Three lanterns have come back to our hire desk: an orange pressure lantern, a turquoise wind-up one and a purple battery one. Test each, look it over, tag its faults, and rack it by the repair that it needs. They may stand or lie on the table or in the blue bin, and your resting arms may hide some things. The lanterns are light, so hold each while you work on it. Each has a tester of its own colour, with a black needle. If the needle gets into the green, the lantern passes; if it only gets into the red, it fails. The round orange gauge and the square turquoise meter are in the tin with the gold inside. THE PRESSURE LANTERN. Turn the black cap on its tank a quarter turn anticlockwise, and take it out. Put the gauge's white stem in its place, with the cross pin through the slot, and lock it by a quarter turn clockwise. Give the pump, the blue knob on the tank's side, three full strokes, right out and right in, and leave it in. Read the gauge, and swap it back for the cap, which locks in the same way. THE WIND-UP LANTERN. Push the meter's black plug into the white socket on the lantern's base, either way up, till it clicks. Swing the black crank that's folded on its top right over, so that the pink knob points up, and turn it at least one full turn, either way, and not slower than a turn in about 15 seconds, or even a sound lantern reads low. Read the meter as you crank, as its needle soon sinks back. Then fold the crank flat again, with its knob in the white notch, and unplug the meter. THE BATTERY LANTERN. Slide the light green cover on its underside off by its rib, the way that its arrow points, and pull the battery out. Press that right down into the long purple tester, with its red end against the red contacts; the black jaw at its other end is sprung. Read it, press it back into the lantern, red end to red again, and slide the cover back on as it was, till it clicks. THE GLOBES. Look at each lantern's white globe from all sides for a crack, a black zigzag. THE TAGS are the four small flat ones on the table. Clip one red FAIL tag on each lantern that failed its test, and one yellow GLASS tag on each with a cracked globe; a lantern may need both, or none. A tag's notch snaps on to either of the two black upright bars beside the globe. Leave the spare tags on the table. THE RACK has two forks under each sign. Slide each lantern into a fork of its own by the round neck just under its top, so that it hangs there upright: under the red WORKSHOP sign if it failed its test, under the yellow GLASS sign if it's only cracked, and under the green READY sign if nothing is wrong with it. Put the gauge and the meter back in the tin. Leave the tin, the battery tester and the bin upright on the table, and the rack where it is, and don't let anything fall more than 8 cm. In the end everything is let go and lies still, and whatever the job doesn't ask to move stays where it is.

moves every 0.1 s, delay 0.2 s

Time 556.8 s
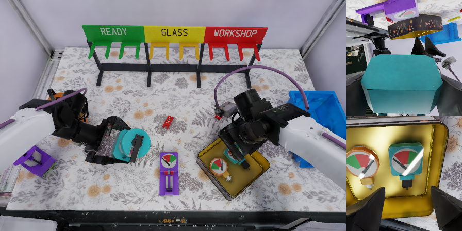C560 R556660312491597524581493558066 L472644307572569494525483595082

R498513503
R499514501
R499515499
R499514499
R499514500
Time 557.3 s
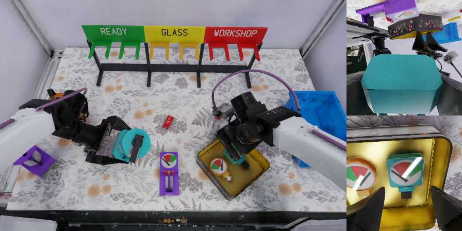C560 R555665314491596525581493558066 L472644307572569494525483595082

R500513499
R500510498
R500507497
R500505496
R501505496
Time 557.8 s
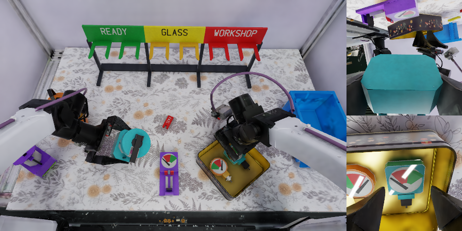C560 R555668315491596526581493558066 L472644307572569494525483595082

R501505496
R501503497
R500502499
hold
hold
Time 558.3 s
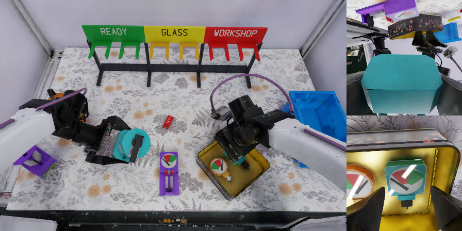C560 R555669315491596525581493558066 L472644307572569494525483595082

hold
R499503500
R498506500
R498507500500499501500
R498508501
R497508503
R497507504
R497505503
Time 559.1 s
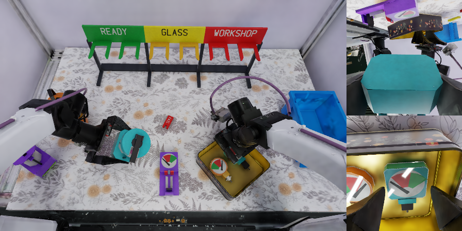C560 R555672315491597524581493558066 L472644307572569494525483595082

R498503502
R498501501
R498500501
R498500500
R498500500
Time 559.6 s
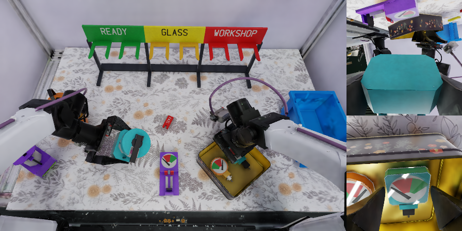C560 R555673315491596525581493558065 L472644307572569494525483595082

hold
R499500500500499500460
R499500500500499500460
R499500500500500500460
R500500500500500500460
R500500500500500500460
